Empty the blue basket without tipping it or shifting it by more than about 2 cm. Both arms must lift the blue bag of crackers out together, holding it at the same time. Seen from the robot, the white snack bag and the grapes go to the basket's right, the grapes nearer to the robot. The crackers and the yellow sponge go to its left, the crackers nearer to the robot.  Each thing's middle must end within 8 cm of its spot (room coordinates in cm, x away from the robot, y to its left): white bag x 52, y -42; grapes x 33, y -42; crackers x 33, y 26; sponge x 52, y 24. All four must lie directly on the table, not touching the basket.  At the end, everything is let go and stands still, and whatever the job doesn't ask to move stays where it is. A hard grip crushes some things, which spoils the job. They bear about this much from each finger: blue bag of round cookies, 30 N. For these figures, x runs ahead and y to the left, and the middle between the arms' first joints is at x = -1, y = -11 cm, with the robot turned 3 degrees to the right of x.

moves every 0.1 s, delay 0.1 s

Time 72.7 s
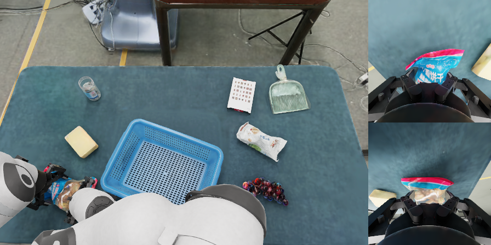C567 R407707266445581518469501405085e509584231 L391709272513599493547500588084e420555217

R512437493 L498435496
R514430494 L494429497
R511437496 L491434500499497500500
R507445496 L487442503499497501500
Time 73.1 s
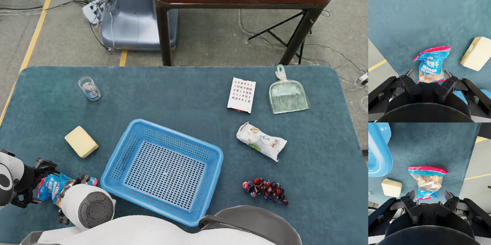C567 R409690265444581518469499405085e514572221 L391693273514599493548499588084e422551202

R506466495 L487461501498497501500
R505486495 L490478498497497501500
R505501495 L492490495497497501500
R504507497 L493495494496497501500
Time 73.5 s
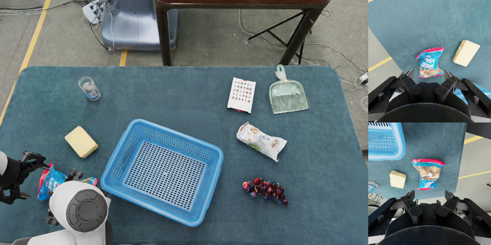C567 R410678265443580518469499405085e518564210 L390682274515599496548497588084e423550192

R502508498 L493496494496497502500
R500506499 L493496494496497502500
R499504499 L493496497497497501500
R498503499 L494496499
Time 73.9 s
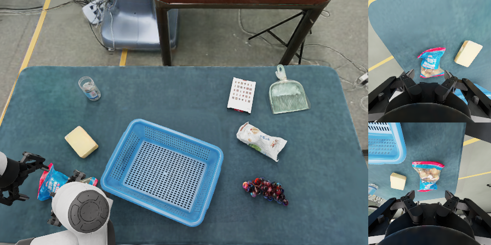C567 R411679264444581518469499405085e518563210 L389682273514599493546500589084e423550192

R498502500 L496497500
R498502500 L498498500
R498502501
R498501501
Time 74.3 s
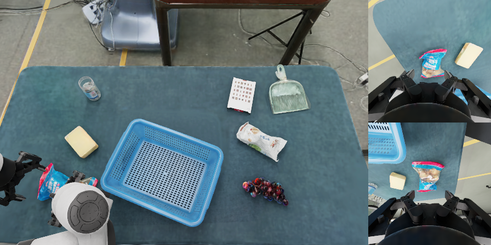C567 R411679264445581517470500405085e518564210 L387681273514599492545500589084e423550192

R498500501
R498499502
R498499502
R498499502
R498499502
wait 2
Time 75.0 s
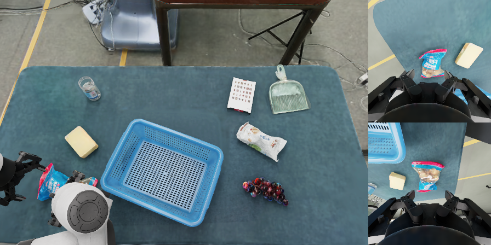C567 R411679264445581517470500405085e518564210 L387681273514599492545500589084e423550192

hold
hold
hold
hold
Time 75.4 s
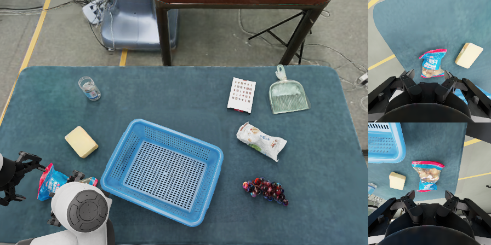C567 R410679264444581517470500405085e518564210 L387681273514599492545500589084e423550192

hold
hold
hold
hold
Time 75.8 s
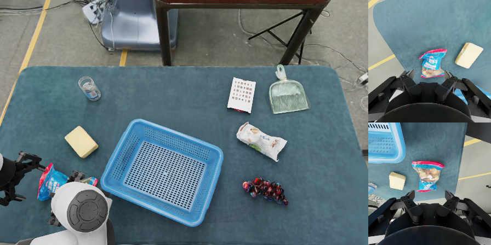C567 R410679264444581517470500405085e518564210 L387681273514599492545500589084e423550192

hold
hold
hold
hold
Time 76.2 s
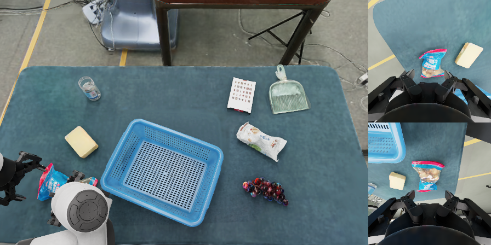C567 R410679264444581517470500405085e518564210 L388681273514599492545500589084e423550192

done
